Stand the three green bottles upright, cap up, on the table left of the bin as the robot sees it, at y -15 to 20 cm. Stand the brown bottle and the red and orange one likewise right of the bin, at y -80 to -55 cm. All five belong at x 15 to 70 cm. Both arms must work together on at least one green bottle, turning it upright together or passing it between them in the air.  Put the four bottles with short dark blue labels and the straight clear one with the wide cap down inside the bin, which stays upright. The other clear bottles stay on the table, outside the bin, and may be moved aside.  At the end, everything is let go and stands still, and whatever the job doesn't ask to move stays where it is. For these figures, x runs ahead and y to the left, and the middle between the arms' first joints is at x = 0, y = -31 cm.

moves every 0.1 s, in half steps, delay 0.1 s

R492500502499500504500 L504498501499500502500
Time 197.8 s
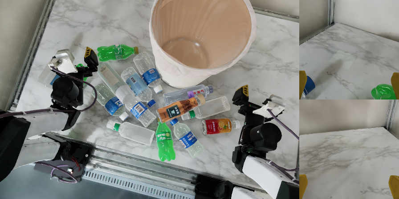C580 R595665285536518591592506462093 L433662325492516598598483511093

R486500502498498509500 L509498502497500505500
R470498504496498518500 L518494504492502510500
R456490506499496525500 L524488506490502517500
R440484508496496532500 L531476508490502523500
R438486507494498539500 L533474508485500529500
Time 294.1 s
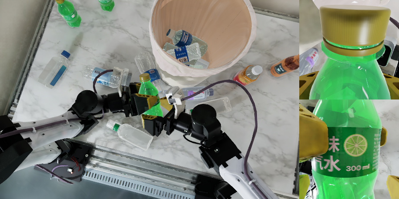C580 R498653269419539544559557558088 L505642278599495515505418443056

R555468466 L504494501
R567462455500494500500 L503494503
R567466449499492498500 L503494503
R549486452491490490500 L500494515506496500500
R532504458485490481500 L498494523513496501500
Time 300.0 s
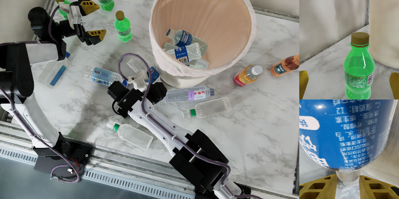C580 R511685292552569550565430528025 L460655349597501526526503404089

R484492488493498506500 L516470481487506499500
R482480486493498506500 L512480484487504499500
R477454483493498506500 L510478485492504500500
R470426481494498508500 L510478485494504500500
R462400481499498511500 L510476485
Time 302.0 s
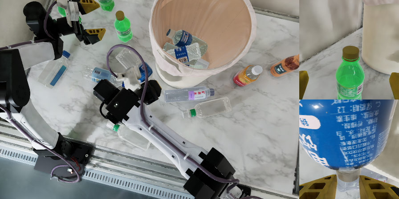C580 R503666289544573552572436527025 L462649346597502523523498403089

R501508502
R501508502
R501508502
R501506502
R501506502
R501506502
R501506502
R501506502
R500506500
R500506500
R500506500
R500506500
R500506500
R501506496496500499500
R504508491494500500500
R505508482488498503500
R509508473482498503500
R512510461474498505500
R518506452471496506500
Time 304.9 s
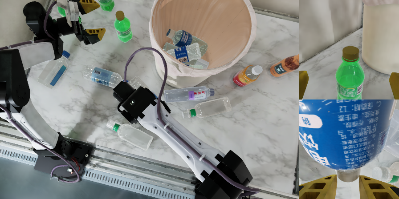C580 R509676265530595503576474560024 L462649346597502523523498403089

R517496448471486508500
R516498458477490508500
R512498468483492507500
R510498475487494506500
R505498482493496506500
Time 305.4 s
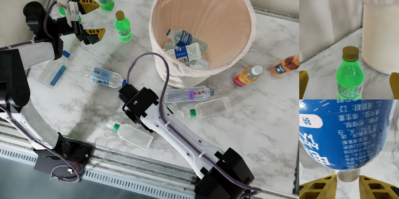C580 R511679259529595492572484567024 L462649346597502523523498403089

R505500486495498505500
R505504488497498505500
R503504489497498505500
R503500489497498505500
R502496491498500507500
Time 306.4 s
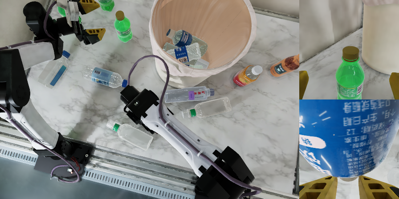C580 R512682258529595491571485568024 L462649346597502523523498403089

R500490494
R501492498
R501496498
hold
hold
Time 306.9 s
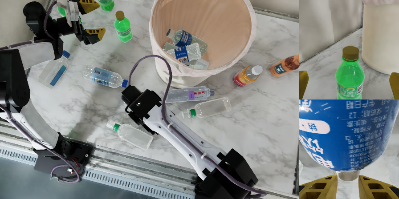C580 R512680257526596490572487568023 L462649346597502523523498403089

hold
hold
hold
R502500499500500500537
R502500499500500500537
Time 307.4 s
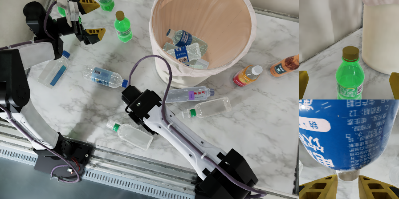C580 R512680257526596490572487568032 L462649346597502523523498403089

R502498499500500500519
hold
R498488501
R497480503
R494458502
R493436504499500498500
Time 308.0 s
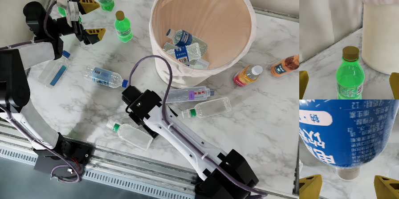C580 R512680257527596490572487568059 L462649346597502523523498403089

R482428511503500505525
R479434514507498511525
R464452528512498522522
R448464545520496534509
R430476564527494545505
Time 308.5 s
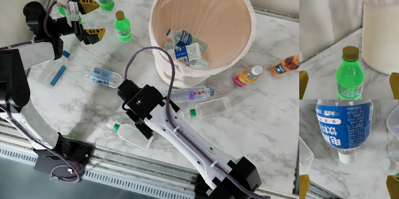C580 R508670260520598494572489568090 L462649346597502523523498403089

R415484583535492553500
R415490583534492551500
R419498576531490547500
R434502561526492536500
R443500551522492529500
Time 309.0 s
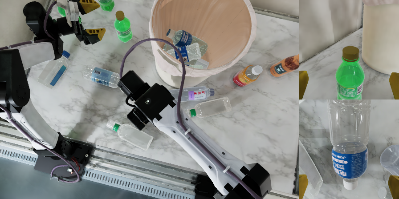C580 R498668270496600509572496569092 L462649346597502523523498403089

R457494539516494522500
R465490530513496517500
R475490521510498514500
R478490518509498510500
R480492518509498510500
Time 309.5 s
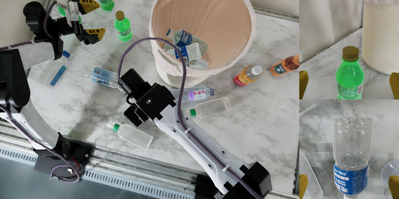C580 R494669273489599513571498571092 L462649346597502523523498403089

R482492517508498508500
R483492515506500509500
R488494509503500505500
R493496506
R497496503
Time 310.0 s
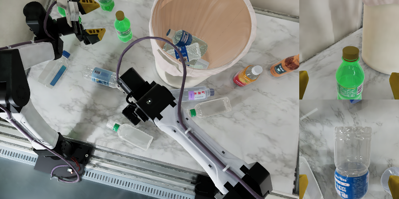C580 R492668275486598516570499571092 L462649346597502523523498403089

R499496502
hold
hold
hold
hold
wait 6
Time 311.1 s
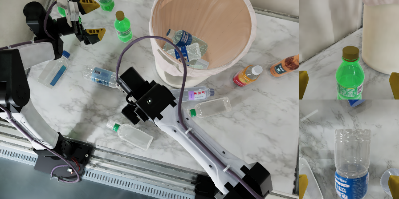C580 R492668276485597517571499571092 L462649346597502523523498403089

hold
R499510504
R497520511
R491548519502502499500
R486576526
R485600523
R493626514495502495500
R499626504494502493500
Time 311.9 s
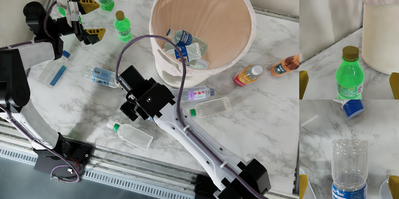C580 R490671279482596520571498570092 L462649346597502523523498403089

R499612504495500495500
R497588505
R497576503
R501566498497500495493
R504562493494500493493
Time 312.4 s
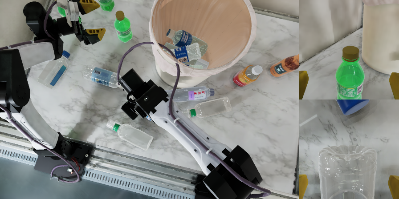C580 R489682281482596520571498570091 L462649346597502523523498403089

R506558490492500494489
R508556490492500492493
R509556487492500492489
R509556487492500492492
R509548487492500492479
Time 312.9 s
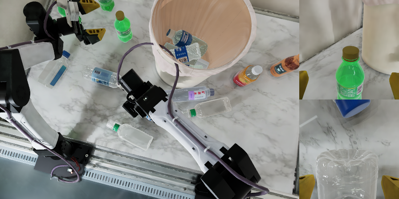C580 R489685281482596520571498570074 L462649346597502523523498403089

R506526492495500495483
R501504498499500498491
R501496498500500500494
R501484498500500500494
R501470498500500500495
R501440498500500500505
R501408498
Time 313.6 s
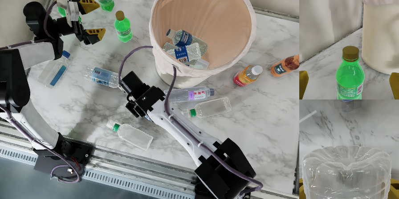C580 R490689280485597517571499570061 L462649346597502523523498403089

R500380500505500503500
R502368499508500506500
R505378497508500506500
R507390494508500506500
R507414496505500505500
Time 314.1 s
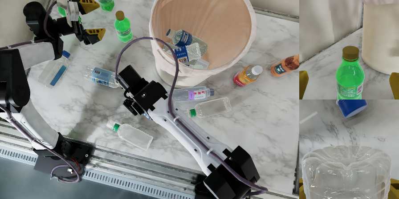C580 R489677281484597518571499570061 L462649346597502523523498403089

R509436494
R507444496
R505446497505500505500
R502446499505500505500
R502446501508500506500
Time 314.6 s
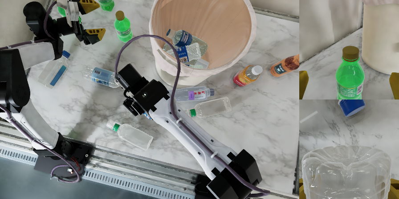C580 R490674280485597517571499570061 L462649346597502523523498403089

R501450502508500506500
R501462502505500505500
R501482502
hold
R502512499
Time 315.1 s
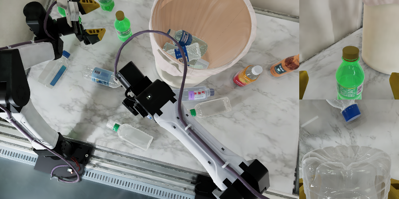C580 R490666281482596521572499570061 L462649346597502523523498403089

R501512498
R500512500
R500512500
R500510500
R500510500
R500510500
R500510500
R500510500
R500510500
R500510500
R500510500
R500510500
R500508500
R500504500
hold
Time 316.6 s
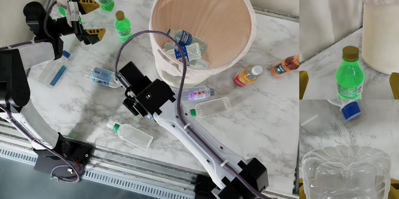C580 R490667280483596520571499570061 L462649346597502523523498403089

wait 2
R500488500
R500476500502500501500
R500442500508500506500
R500406500511500509500
R501360502518500514500
R503322503526500520500
R510304499529502523500
R517304495532504525500
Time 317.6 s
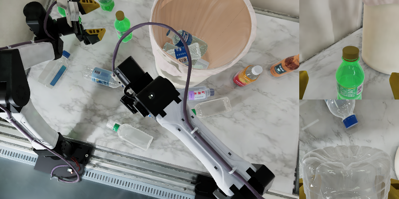C580 R489655282478594525571498570061 L462649346597502523523498403089

R522312496533506524500
R527326499533508524500
R530332504534512526500
R536332511536514527500
R543330522537522531500
